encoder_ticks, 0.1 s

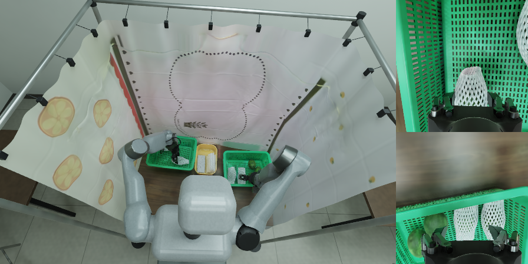R joints -110 -60 10 119 -25 -13 6, 380 -349 109, 35 9 -93, 11 98 14, 81. L joints -32 -72 114 -61 122 -10 -51, 525 134 42, -15 -16 -98, 99 -8 -14, 60. Camera -86 -4 1468, 52 0 -85, 3 -100 2
793,1370,2161,3404,1766,1897,2121,81,1687,1225,3341,1354,3436,1936,1468,60

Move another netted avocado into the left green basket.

790,1371,2161,3401,1766,1896,2120,82,1687,1225,3341,1354,3436,1935,1467,57
